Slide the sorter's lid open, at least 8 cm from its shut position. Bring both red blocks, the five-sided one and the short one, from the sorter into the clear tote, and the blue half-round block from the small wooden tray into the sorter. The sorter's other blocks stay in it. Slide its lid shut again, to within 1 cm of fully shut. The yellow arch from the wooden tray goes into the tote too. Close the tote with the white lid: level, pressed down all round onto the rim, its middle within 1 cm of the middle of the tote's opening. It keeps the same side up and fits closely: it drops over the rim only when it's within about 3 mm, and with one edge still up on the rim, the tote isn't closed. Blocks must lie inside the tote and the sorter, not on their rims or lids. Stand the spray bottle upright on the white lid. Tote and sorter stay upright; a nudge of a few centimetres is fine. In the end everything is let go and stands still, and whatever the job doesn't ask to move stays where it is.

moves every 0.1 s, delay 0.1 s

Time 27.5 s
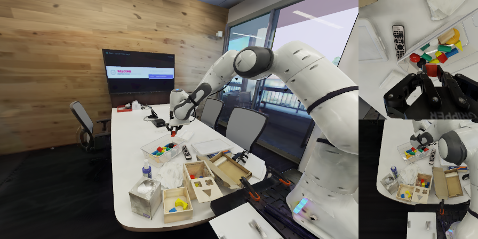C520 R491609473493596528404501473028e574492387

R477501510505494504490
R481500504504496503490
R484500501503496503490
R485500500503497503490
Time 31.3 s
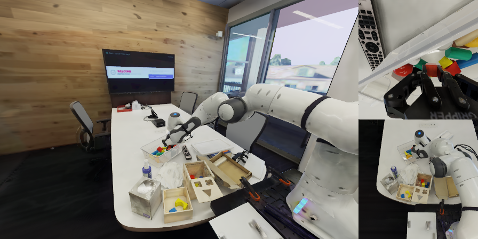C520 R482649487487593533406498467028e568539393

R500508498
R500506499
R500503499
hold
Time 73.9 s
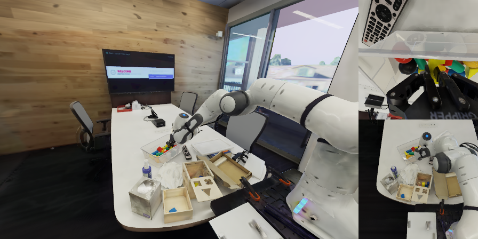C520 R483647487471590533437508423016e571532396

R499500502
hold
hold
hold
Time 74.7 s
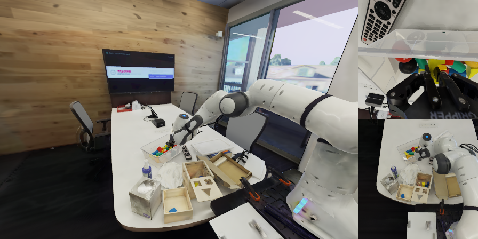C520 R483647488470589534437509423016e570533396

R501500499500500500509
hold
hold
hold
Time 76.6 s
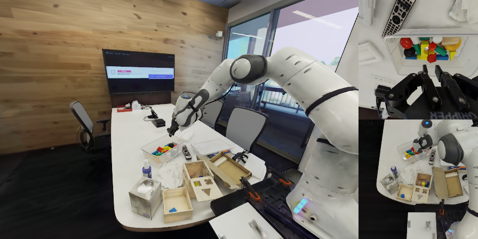C520 R488613472476593529433506426025e574494387

R519499405490507492500
R518502408491507492500
R517500411491507493500
R515498413492507493500
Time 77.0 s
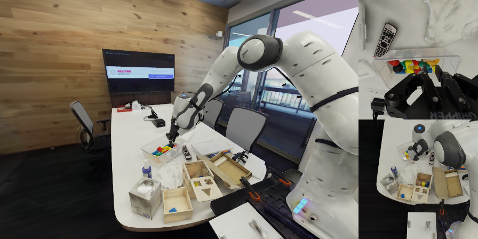C520 R490615445483596522430504429025e572483376

R515496415492507494500
R514496415492507494500
R514496416492507493500
R514496416493507493500
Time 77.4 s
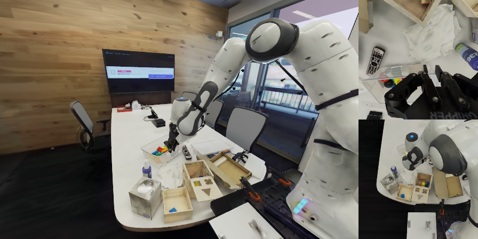C520 R491617423487598516427501432025e571477367

R513496417493507493500
R512497417493507493500
R512497418493507493500
R511497419493506493500
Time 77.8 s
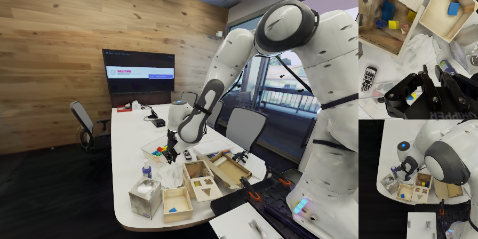C520 R493619396493599510423500436025e570472357

R511497418493506494500
R510496425493506494500
R509496431494506494500
R508495448495505495500
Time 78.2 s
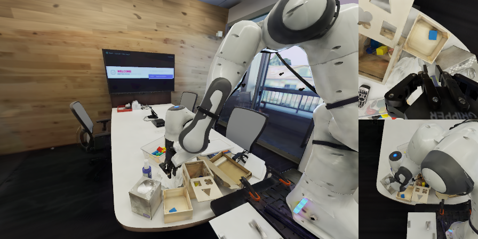C520 R494620375496600504421499439025e570470351

R507494462496504495500
R506493479498503496500
R505493489499502497500
R505492494499502497500
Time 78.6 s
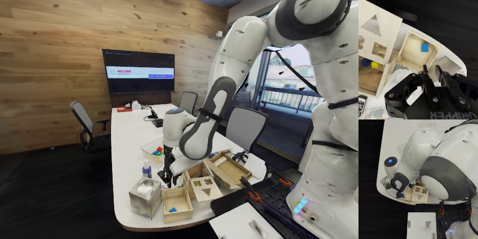C520 R495621364498600501419499441025e570469348

R504492495499502497500
R504492495499502497500
R504492495499501497500
R502493496
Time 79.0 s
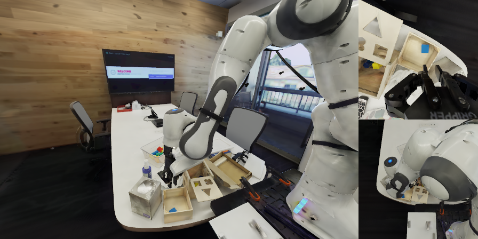C520 R496620364500600501419500442025e570469348

R501495497
R500498499
hold
R500502501
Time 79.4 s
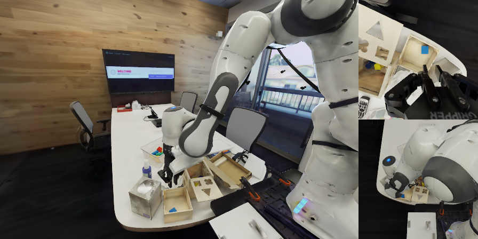C520 R496619363501600500419501442025e572468347

R500502501
R499502501
R499502500
R499502500
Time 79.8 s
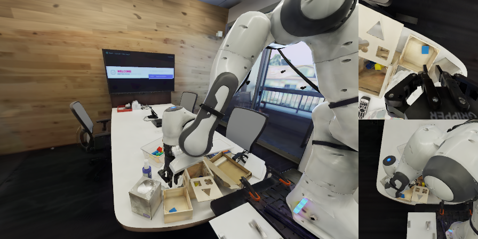C520 R496618363501600500418501442025e572468348

R499502500
R499502500
R499502501
R504515501495499506520
R509528501490499511520
R509542502490499512516
R508550504493499510507
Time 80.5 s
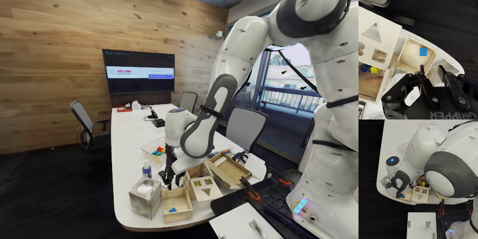C520 R497622362497600494419494442041e571469351

R503544503496499507500
R496545498498499505500
R491545496499499504500
R488537497500499504500
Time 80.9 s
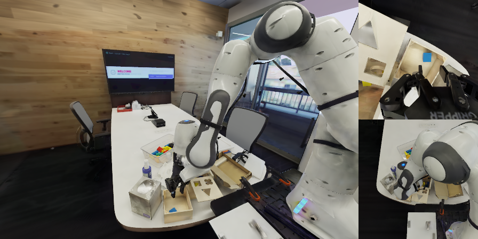C520 R501636362492599489419487442045e566478361

R487538499500499503500
R488539501501500503500
R489539502502500503500
R490538503502499503500
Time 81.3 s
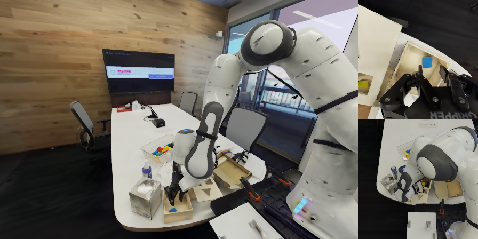C520 R500645361491599487419485443045e561485363

R491532504502499503500
R491527505502499502500
R492523507503499502500
R492518507503499502500
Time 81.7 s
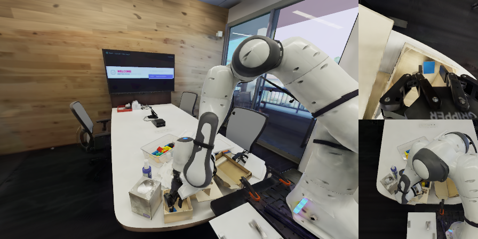C520 R499654360491599486419485443045e557493365

R493516507503499503500
R493515506503499503500
R494515506503499503500
R495515506503499502500
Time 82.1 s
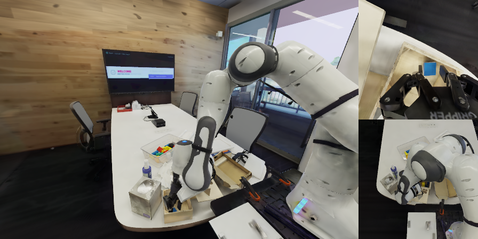C520 R499657360491599486419485443045e556495365

R495514506503499502500
R495513506503499502500
R495510507503499502500
R495508507503499502500
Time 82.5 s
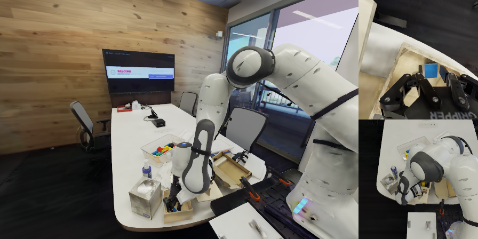C520 R498660359491599486419485443045e554498365

R495506507504499502500
R496505507504499502500
R496505506503499502500
R496504506503499503500
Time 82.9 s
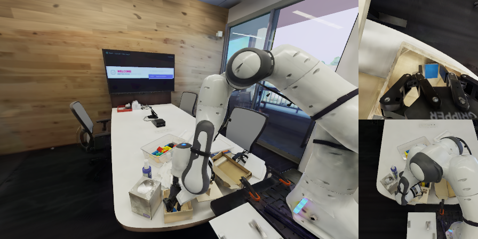C520 R498660360491599487419485443045e554499365

R497504505502499502478
R499503504502499501478
R499502502501499501481
R499500501501500500491
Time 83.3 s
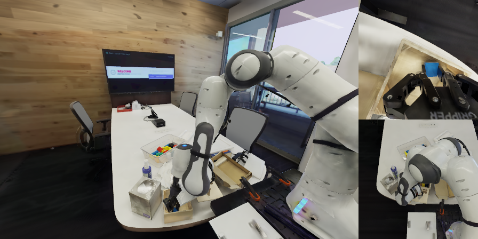C520 R497661361489599489420485442031e553499364

R500501500500500500492
R500501500500500500492
R501500500
hold
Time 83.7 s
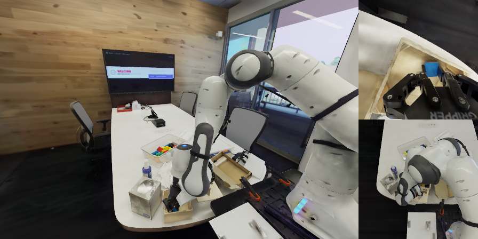C520 R497661361489599489420485442031e553499364

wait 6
R502493500
R502486501
R503472501
R505458502
R506441501
R509429500
R511417497
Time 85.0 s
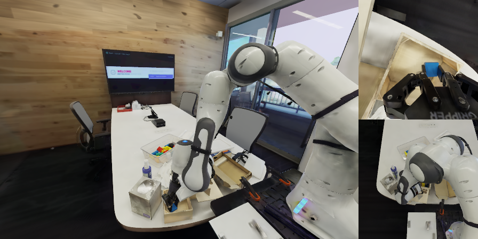C520 R495654363487599490420484442031e556494363

R513409496498500497490
R520407500499498495490
R526408506499497493490
R542429523500493489490
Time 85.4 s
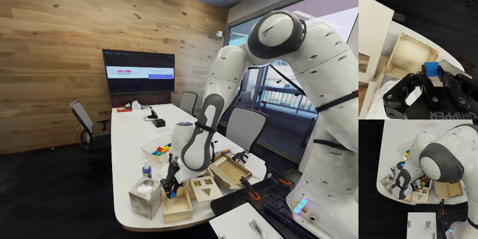C520 R495630365488599489421484441031e568476361

R555450538500489485490
R564470549501487482490
R566482555501485481490
R564488557502484481490
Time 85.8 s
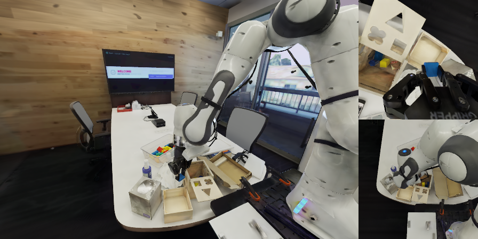C520 R507619376500599489425493434031e578467359

R560488557502484481490
R553487553502485482490
R547486549502486483490
R535487537502489486490
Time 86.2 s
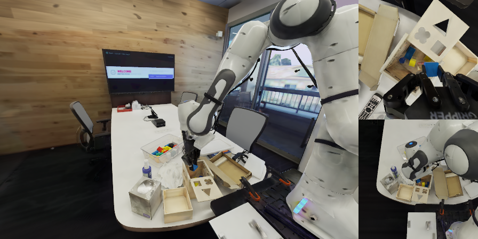C520 R526618394520598491437506422031e582466363

R526488528502491489490
R516490516501494492490
R510492509501496494490
R507493506501498496490
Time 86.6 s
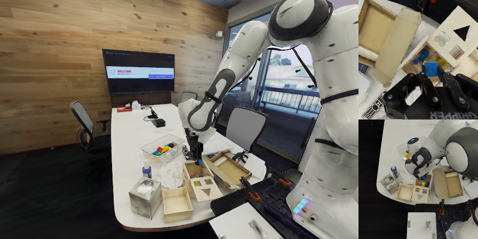C520 R530617400526596493442510419031e582466364

R506494505502499496490
R506494505502499496490
R506494505502499496490
R505494505501500497490
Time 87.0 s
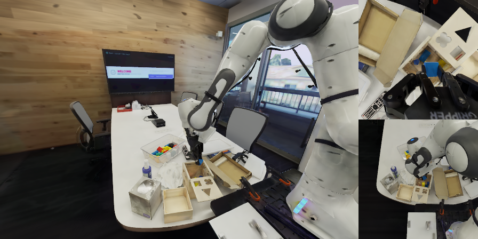C520 R531616400528596494444511418031e582466364

R503495503
R502497502
R501498500
R500498499
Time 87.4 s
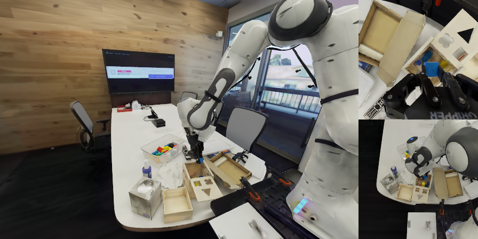C520 R532616402530595494444513418031e583466364

R500499498
R500499498
R500499498
R500499498
R500499498
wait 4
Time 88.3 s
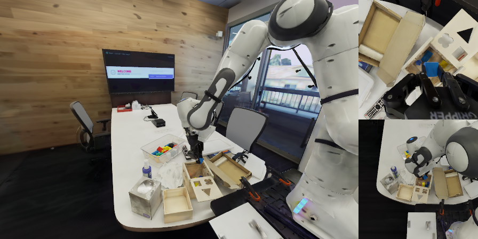C520 R532615401530595494444513418031e582466364

R504514500
R506529500500499500490
R506536500
R504548501500498501490
R502556503
R501552504
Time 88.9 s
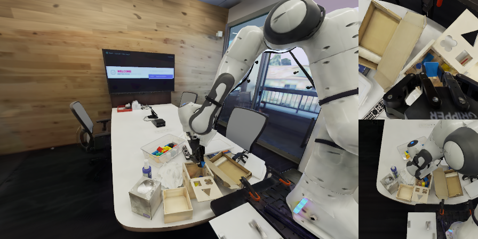C520 R535624400531595494445513417031e580470367

R499550505
R495546506
R493541507502499502490
R492538508502499502490
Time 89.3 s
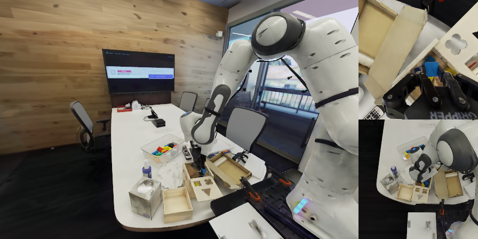C520 R537635399531595493445512417031e575476371

R492535507
R492532507
R493530507
R494528507
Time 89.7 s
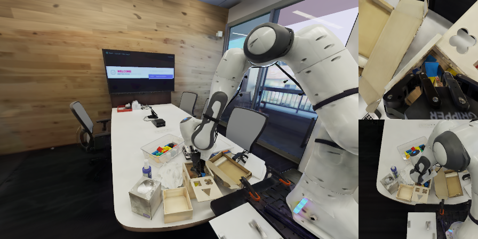C520 R536641399531595493446512417031e572480373

R494524507
R495522507
R496521507502500502490
R496521507502500502490
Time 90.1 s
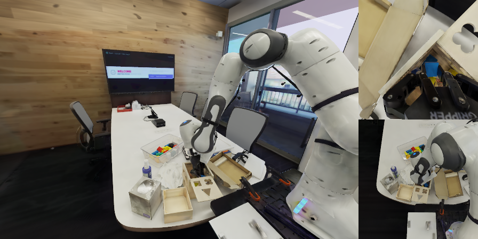C520 R536645400531595493445512417031e571483375

R496522506
R496522506502501501490
R496521506
R495518506
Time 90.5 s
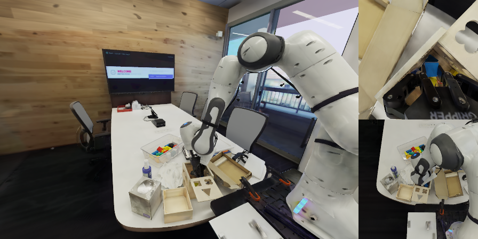C520 R537647399531595493444512418031e570485376

R495516506
R495514506503500501490
R495513506503500502490
R496512506502499502490
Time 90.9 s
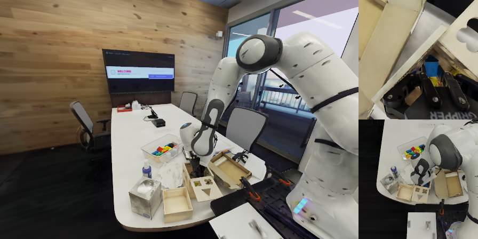C520 R537648400531595493444512418031e569486376

R496512506
R498511505
R498508504
R498504502
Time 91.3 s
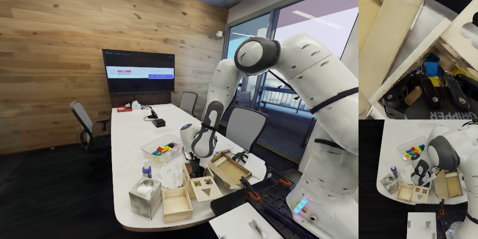C520 R536651401530595494444512418031e568487376

R498501501
hold
R500498500
R501498500
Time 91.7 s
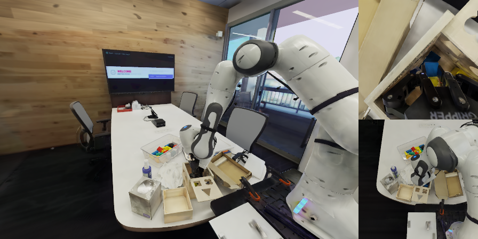C520 R535652401529595495444513418031e567489376

R502498500
R502498500
R502498500
R501498499
R501498499
R501498499
R501498499500500500514
R501498499500500500508
R501498499500500500508
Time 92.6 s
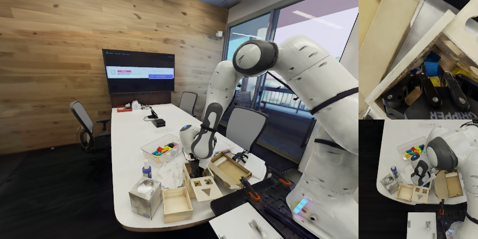C520 R535652401529595495444513418035e567489376

R501498499
R501498499
R501498499
R501498499
R501498499
hold
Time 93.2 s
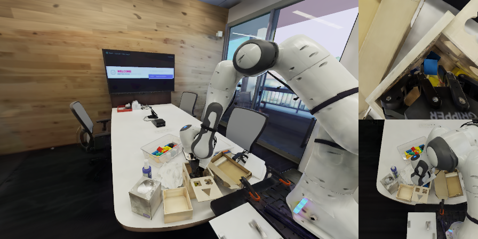C520 R535651401529595495444513418038e567488376

hold
hold
R500497500
R500494500500499500500
R499490500
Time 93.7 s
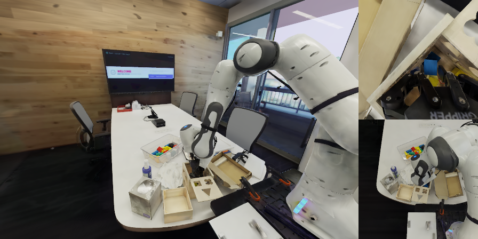C520 R535651401529595495445513418038e568487376

R499486500
R499482500500499500483
R500479498500499499483
R501473497499499498487
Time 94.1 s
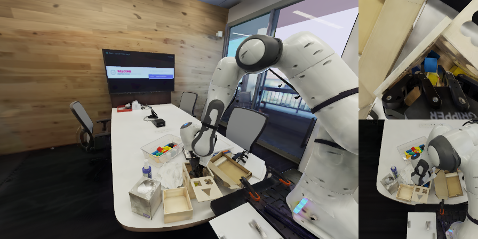C520 R535647402528596496445513417026e569484374

R502467497
R502454497
R502442496
R501444487501508501500
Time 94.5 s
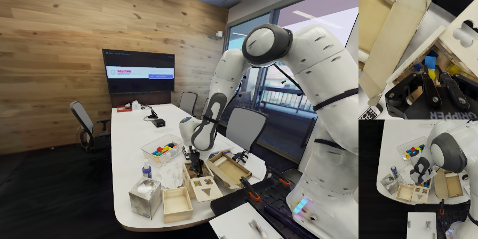C520 R534637402529596497447514416022e573478371

R500450478502516503500
R500467469504523505500
R499482464504527505500
R496493463505529506500
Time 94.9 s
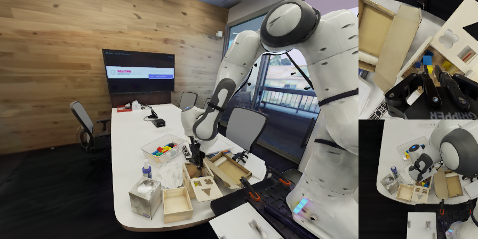C520 R534625399526597498436515424022e579469365

R493498463506530507500
R492500465507530508500
R492499468507530508500
R493498470507530508500
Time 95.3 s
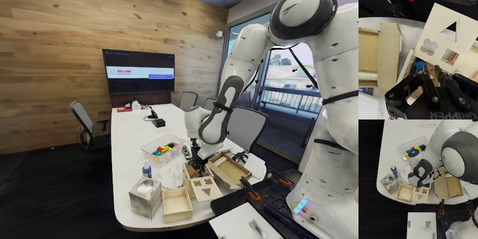C520 R532624388519598498418515445022e581466360

R493497471507530507500
R494505476506526506500
R494512480505522505500
R495517489503515504500
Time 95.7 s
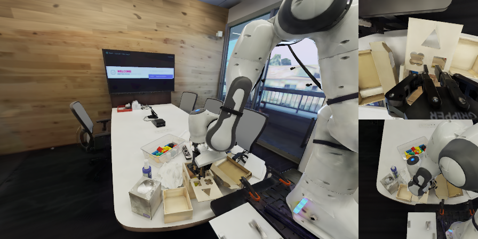C520 R531625380513599501406512468022e580464355

R496519496502510503500
R496520501501507501500
R496520503500505501500
R495519504500504500500
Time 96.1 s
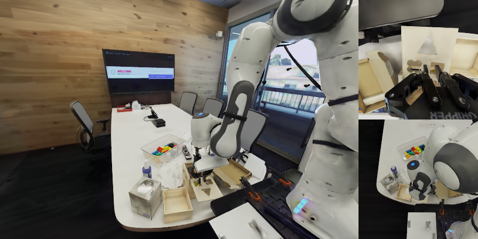C520 R532628377510599502404511476022e578465353

R494519504500504500500
R492516504500504500500
R491513504500503501500
R490511509501503501500
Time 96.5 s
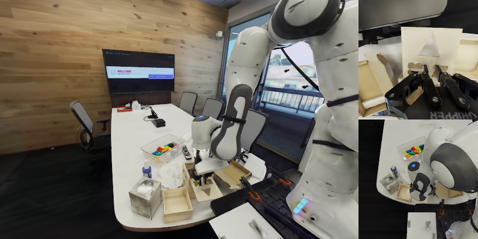C520 R532631377511599502403511476022e576467354

R489509513501503501500
R487509523500503500500
R485509532
R485510540
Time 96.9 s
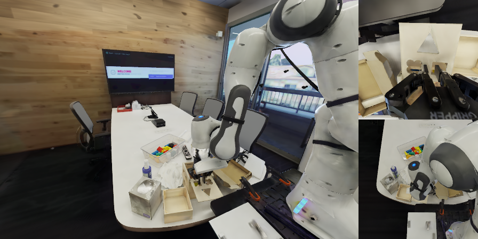C520 R530630380509600503403509477022e575468356

R487510544
R487510544
R486510542
R486510538
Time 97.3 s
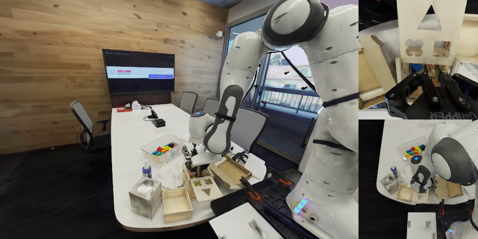C520 R528630393508600504403509478022e575469360

R486511532
R487511526498502498500
R489511517498502498500
R490511513497502498500
